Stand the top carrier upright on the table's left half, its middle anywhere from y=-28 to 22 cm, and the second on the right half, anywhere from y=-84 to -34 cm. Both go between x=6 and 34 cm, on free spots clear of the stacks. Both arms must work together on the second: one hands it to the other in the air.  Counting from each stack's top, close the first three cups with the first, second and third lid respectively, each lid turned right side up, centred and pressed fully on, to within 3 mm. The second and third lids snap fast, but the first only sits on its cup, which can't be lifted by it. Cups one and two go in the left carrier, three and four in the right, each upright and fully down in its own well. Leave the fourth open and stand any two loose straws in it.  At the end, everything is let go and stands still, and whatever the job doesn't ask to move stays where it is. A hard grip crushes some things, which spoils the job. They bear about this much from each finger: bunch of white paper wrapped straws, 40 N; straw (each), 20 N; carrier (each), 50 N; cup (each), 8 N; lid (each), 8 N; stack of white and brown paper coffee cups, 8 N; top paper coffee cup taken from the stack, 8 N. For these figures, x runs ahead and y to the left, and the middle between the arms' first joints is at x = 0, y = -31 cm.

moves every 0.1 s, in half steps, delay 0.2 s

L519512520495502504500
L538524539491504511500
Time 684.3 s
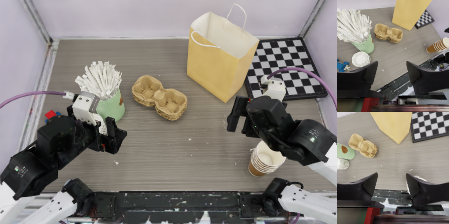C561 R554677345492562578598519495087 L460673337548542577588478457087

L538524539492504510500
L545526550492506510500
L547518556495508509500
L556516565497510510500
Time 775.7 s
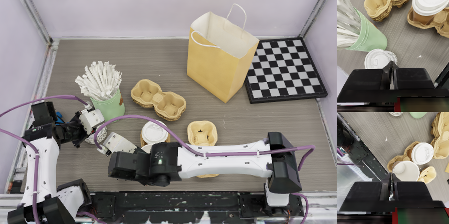C561 R478699316463581545557482580004 L438710353558563552549524416002

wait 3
R495512502503500504500
R490522501506500506500
R493538501506500506500
R496548498505500503500
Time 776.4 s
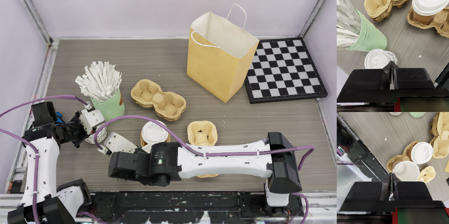C561 R478699317463581546557481580004 L438710353558563552549524416002

R497544496
R495534497
R494530499
R497530496
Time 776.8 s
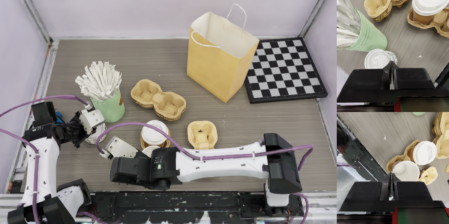C561 R478704317464580547557479579004 L438710353558563552549524416002

R499526497
R502526496500498500500
R504526497
R505528496
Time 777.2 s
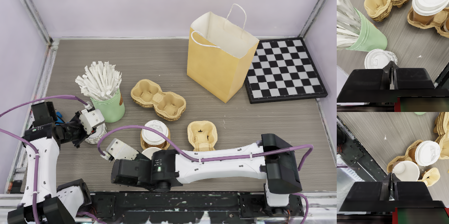C561 R478707317463580548557479579004 L438710353558563552549524416002

R505526496
R504520497
R501514498
R502514496
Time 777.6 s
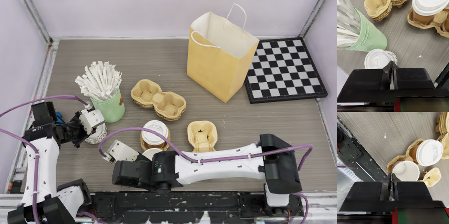C561 R478709317464580547557479579004 L438710353558563552549524416002

R502514496
R502514496
R502510496
R499504497
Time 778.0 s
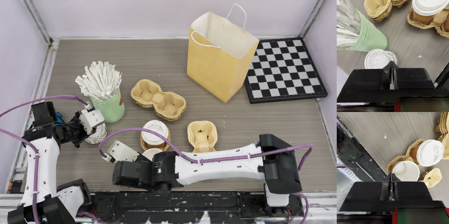C561 R479711317464580547557478580004 L438710353558563552549524416002

hold
hold
hold
hold
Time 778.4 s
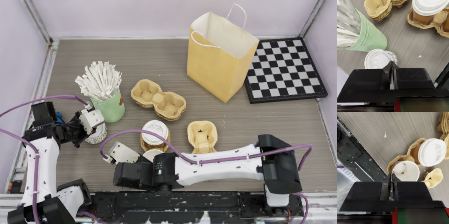C561 R478711316463580547557479580004 L438710353558563552549524416002

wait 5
L508494498495498497500
R501500498 L517488494488496493500
R501502498 L526478489480494491500
R501504498 L533472486475490488500
R500506500 L535472483468486487500
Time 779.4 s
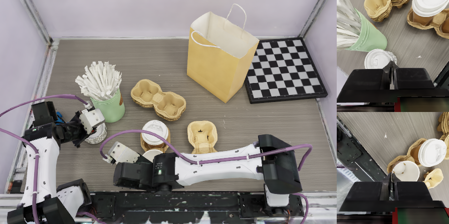C561 R478711316463580547557479580004 L440709353560562551549522416002

R500506500 L532478479463482489500
R497502501 L530480478461482488500
R496500500 L529480480460480489500
R495498502 L528480479462480490500
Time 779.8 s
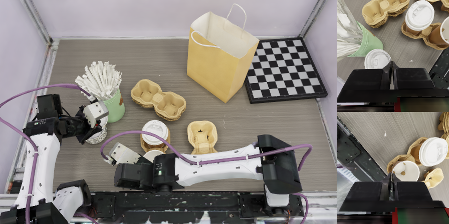C561 R479713316464580547556478580004 L446703351563564545552508415002

R495496502 L529480480462480490500
R495498502499502502520 L529478481462480490500
R496498500500502500520 L529480481462480490500
R496498500500500500516 L529478484464482491500
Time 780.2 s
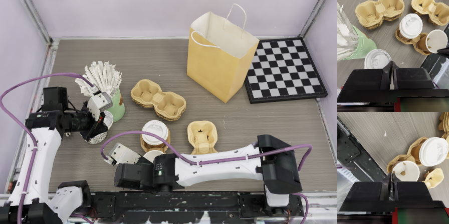C561 R479712316464580547556478580007 L452699350565566538556492418002

R497498501 L530478482464482491500
R502484501 L531478485464482491500
R506470501500500496500 L530478487464482491500
R504466500 L520486488473484494500
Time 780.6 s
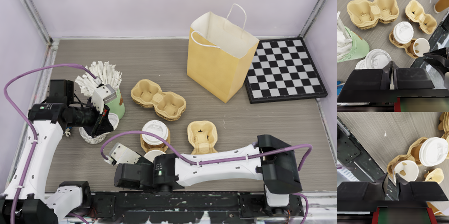C561 R479712316464580547556478580023 L457695348568567531559476423002

R502462501501500498500 L509494491482488499500
R502470501 L501500494490490501500
R504476500501500498500 L497500496494494503500
R503472499 L497500496495496504500
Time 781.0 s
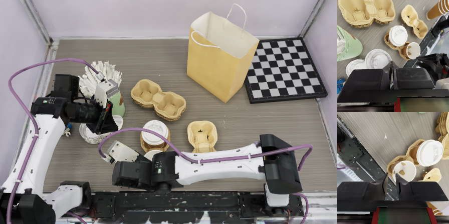C561 R478709316464580547556479580023 L460694347569567528562467429002

R500472500 L496500498498496504500
R503478499
R504484500
R504488500
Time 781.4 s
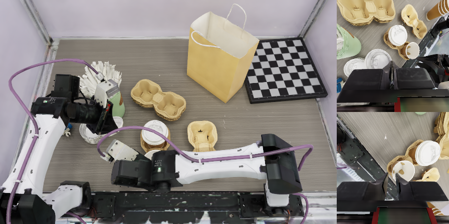C561 R478706316463580547556479580023 L460694347568568528563466430002

R504488500
R503488499
R503488499
R502492501
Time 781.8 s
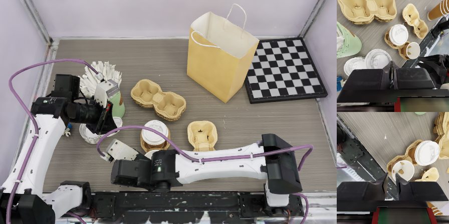C561 R478706316464580547556478580023 L459694347567569528564466431002

R502496501
R501496503
R501496503
R499496502
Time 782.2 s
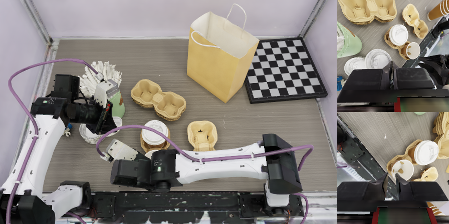C561 R479705316464581547556478580023 L459694347567569528564466431002

hold
hold
hold
hold
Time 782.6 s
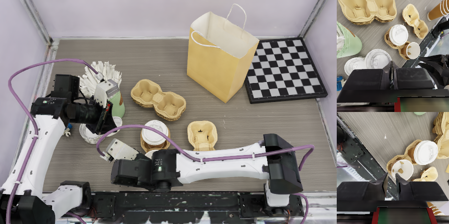C561 R479705316464580547556478580023 L459694347567569528564466431002

R515486510505500512540 L513490501489498494500
R532472517509500521540 L528480504480494491500
R551456528516498534540 L543470505468490484500
R558446536520498543525 L553470504458486481500
R534462533519498536520 L542480498461486483500
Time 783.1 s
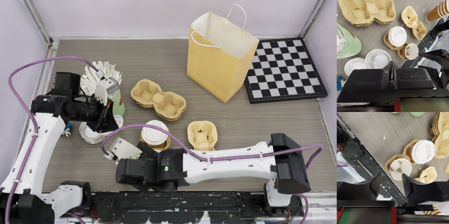C561 R485699317456575550557480580071 L463690348568568526564461434002

R530464537519498536510 L546476496458484481500
R529468543521498537500 L549472498455484478500
R530488537517500528500 L544476499461486480500
R538472539518498533500 L548476499459486480500
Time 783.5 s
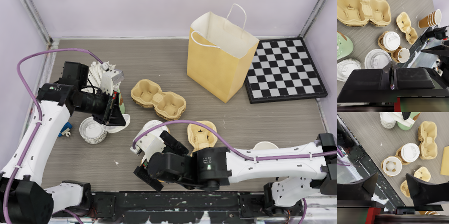C561 R491692320443562554558484580086 L468687349571568521565449444002

R533456539520498538500 L550474496455486478500
R529476534518498530500 L545474497463488480500
R533470534518496533500 L548474499459488480500
R532464534519494536500 L552472501457486479500
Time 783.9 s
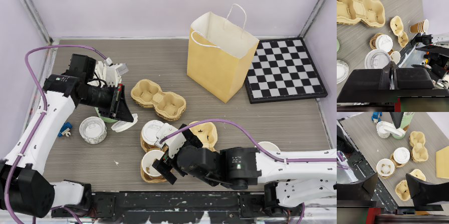C561 R501685325434546559561487578086 L474683350575565514564436457002

R526480528516494529500 L546476503463488480500
R530470528517492532500 L550474505460486478500
R527460526519490536500 L552472506458486477500
R520476522516490529500 L546474507466488479500
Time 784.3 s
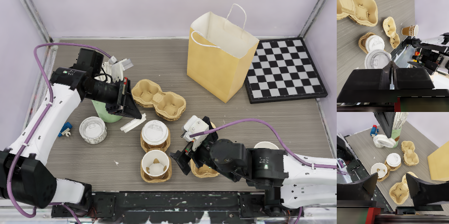C561 R508677330428528564564491576086 L480680350578561509561426473002

R527472522518488530500 L552472510464488478500
R528462520520486534500 L553470511462486477500
R518478517517486528500 L547472510468490480500
R524474515519484529500 L551472512464488478500
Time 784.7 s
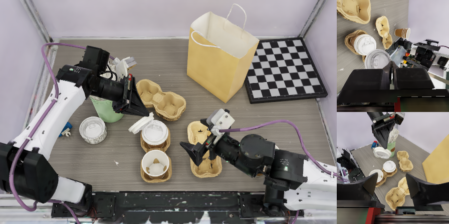C561 R517670334425510566566496575086 L486677351583556505556418490002

R522466514521482532500 L552470513461486476500
R517474511518482526500 L546474512466488479500
R501484503513482518500 L551476512462488477500
R475496486507478508500 L554478514458488477500
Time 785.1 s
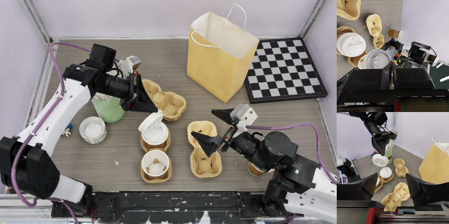C561 R526665340427492568568500573086 L493673352587550502549413506002

R469512485503480504500 L561480513450486475500
R475520491500486500500 L566486513446484474500
R480524496498490499500 L547496510456488480500
R481522497498490499500 L543494513460488482500
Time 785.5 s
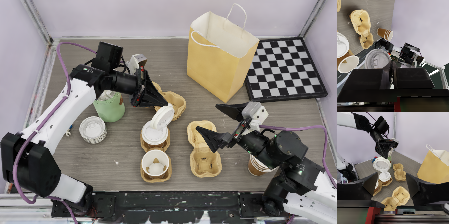C561 R525661339424486564564499577086 L501668353591541501540411524002

R483520498496492498500 L539494512464490482500
R487514499498494499500 L540498511464490482500
R493504501 L530506508471494486500
L526506507475494488500
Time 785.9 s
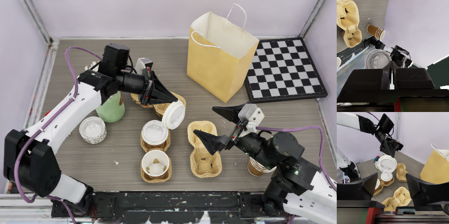C561 R523664338421487560561500579086 L507666355594534501531414540002

L523506508478496490500
R504498502 L522508505478496490500
R504500502 L522512505477496492500
R504500502 L522514505477496492500
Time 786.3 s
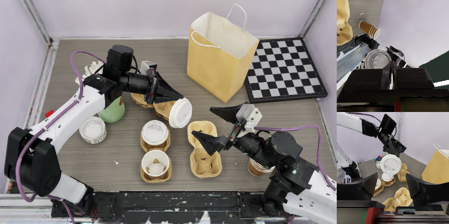C561 R522664338421486559560500580086 L510664356596529501525416549002

R504502502 L521514507479496493500
R504502502 L518516505483496493500
R504502502 L511520506489496496500
R504502502 L506522506492498498500
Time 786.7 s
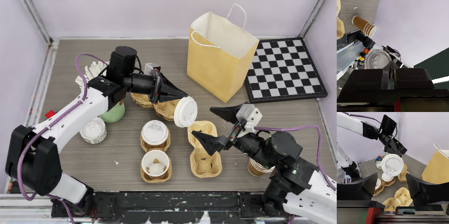C561 R522664338421486559560500580086 L513663356597525500521420556002

L503522506493498501500
L503524504
L503524504
L501524503
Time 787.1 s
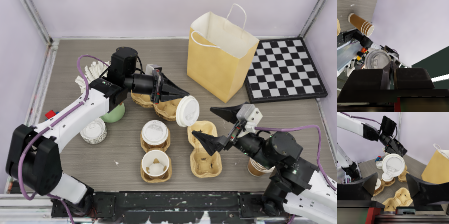C561 R522664338421486559560500580086 L514662356597524500519420558002

R501504503 L501518503
L502508501
hold
hold
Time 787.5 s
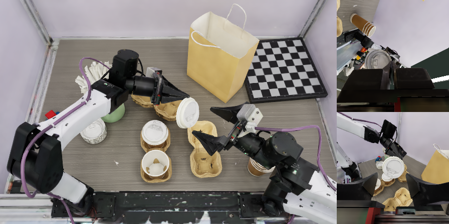C561 R523664338421486560560500580086 L514666356597525500520422560002

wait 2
R494496503502500501500
R488490509504498505500
R482492515505500507500
R478492522507500508500
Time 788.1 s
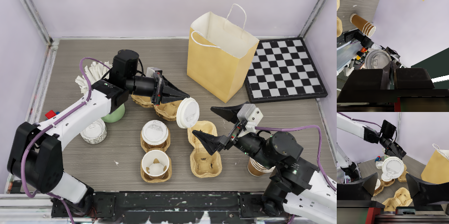C561 R522664338421486560560500580086 L514665356597524500520422559002

R477494521507498508500
R478490520507498508500
R484482509507498508500
R484480505507496508500
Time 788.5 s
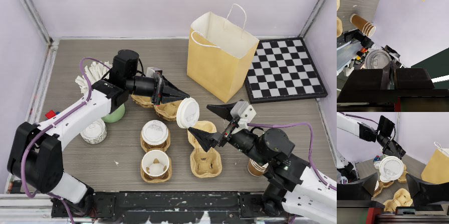C561 R520667343422487562562500578086 L514666356597524500520422559002

R485482503507496508500
R486484501505496507500
R485490503504496505500
R485490503504496505500
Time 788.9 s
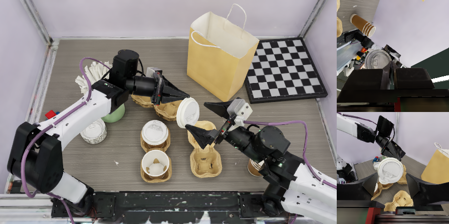C561 R518667344422486561562500578086 L514666356597525500520422559002

R485492503504496505500
R485494503504496505500
R489492499504496505500
R491488495504496505500
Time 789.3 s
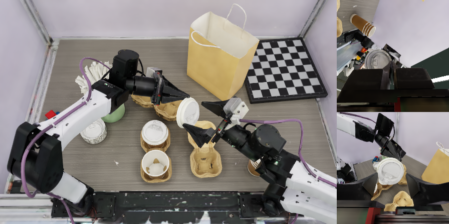C561 R516668345422487561562500578086 L514666357597525500520422559002

R494484494504496505500
R494482494504496505500
R494482494504496505500
R494482494504496505500
R494484494504496505500
R496484495504498505500
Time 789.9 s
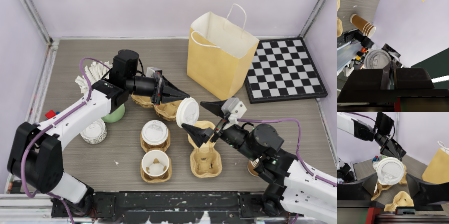C561 R516669346422487561562500579086 L514666356597525500520422560002

R496488498
R498492499
hold
hold
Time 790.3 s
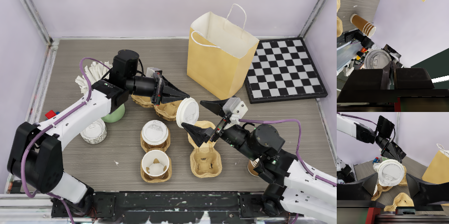C561 R516667345422484561562500579086 L514666356597525500520422560002

hold
R496500498
R492500498
R494500499
hold
R503498504501502503489
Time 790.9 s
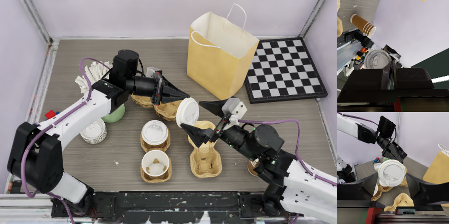C561 R514667345421485559560500580086 L514666356597525500520422560002

R503496504501502503489
R503496504501502503491
R504496502
R502496501
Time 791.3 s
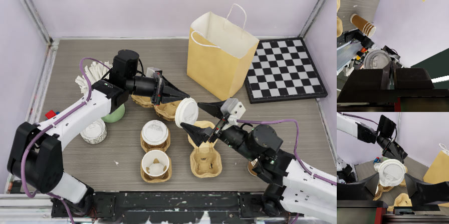C561 R514668345421485560561500580077 L514666356597525500520422560002

hold
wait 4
L500498500503500499524
L497498501503500499524
L500498500503500499518
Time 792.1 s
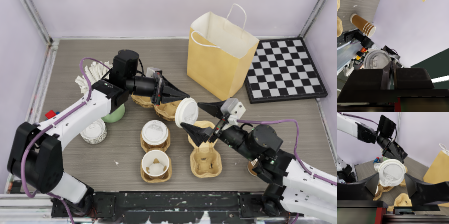C561 R514666345422483560561500579077 L514666356597525500520422560016

R500512500 L500498500
R500516500497500494500 L499498502
R500518500495500493500
R500516500497500494500
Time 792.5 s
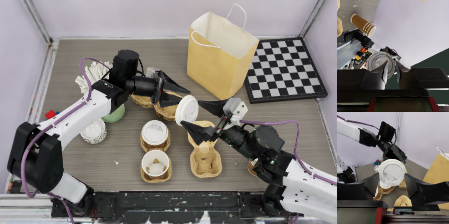C561 R515665345422481560561500579077 L514666356597525500520422560025

R500516500496500495500
R500514500
R500510500 L484506512
R500508500 L469512524
R511500492 L451512526510504503500
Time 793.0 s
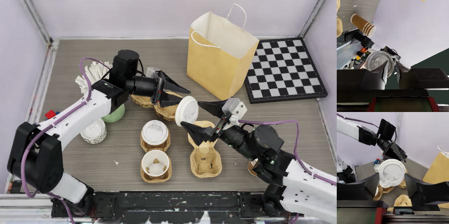C561 R515666345422483560561500579077 L514666357597525501520422559025

R523494483 L438514525514508508500
R512506479492500489500 L439506507524514515500
R496516477487500482500 L442502493531520519500
R471540477477500467500 L443506482533524523500
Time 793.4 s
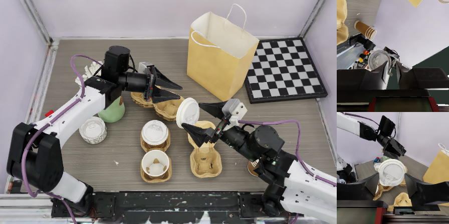C561 R517666343422484560561500579077 L506665362596526504520417551025

R459550480470500459500 L442514477533526527500
R461548480470502456500 L438522475532524529500
R464546482470504456500 L437528474532524529500
R467548482468506455500 L435534473534522530500
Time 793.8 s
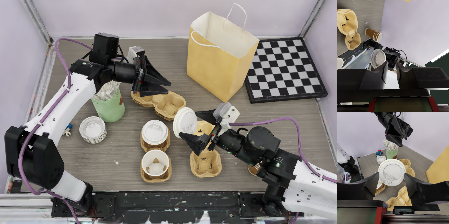C561 R510674338419508558558499581077 L497660361593536503534409525025

R466548479467506457500 L435536480535522531500
R467546477467506457500 L434538482535520531500
R470546476468506459500 L435540485537520532500
R469544474468504459500 L434544484537520532500
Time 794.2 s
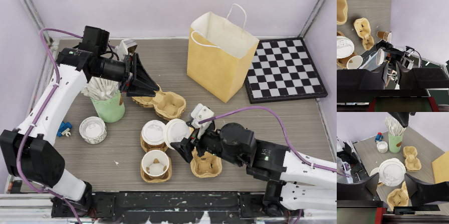C561 R504682334423534555558498582077 L490661359589545504545411503025

R469542474468504459500 L434542484538520530500
R467538473468504459500 L434540484541520529500
R466540470468504459500 L432536483544520529500
R468542466466504458500 L433536481546520528500
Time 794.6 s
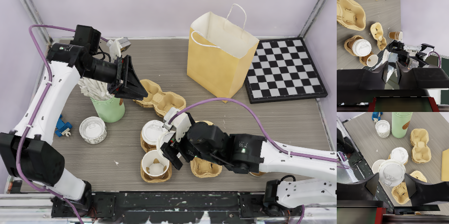C561 R498691331434559548557497582077 L481666358583555507555419482025

R469544465466504458500 L433540481545520530500
R468544462464502457500 L433554481541520529500
R468544459463502459500 L434564484538520530500
R482528467473502471500 L433572486539518528500
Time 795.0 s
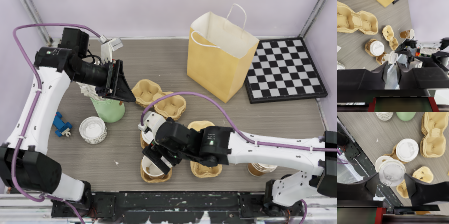C561 R492699327450578538558497582077 L472668357577561517561434456025

R496512475482502483500 L433574488541518529500
R508496482489502494500 L435572494545520527500
R501484489494502499500 L436572499546520528500
R495482493 L437576502546520528500
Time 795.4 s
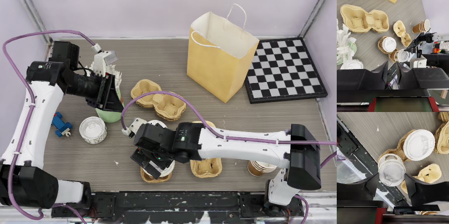C561 R491705324463588530558497582077 L463677354571566524564454439025

R491482495 L437582502546520528500
R493492496 L436584504547520526500
L437586506549522527500
L439588507547522526500
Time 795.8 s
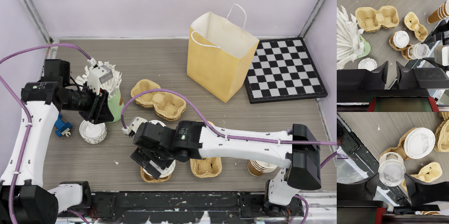C561 R490702323462588529558499581077 L454687353565568534563477426025

L443590508547522526500
L459568507535518519500
L467564507530518516500
L473556508527516513500
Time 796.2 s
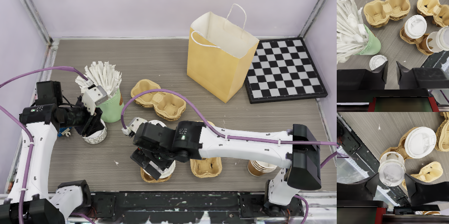C561 R490702323462588528558499581077 L444700353559567546558505418025

L476564503522514510500
L486550497516512504500
L496538500512512500500
L503534499508510498500
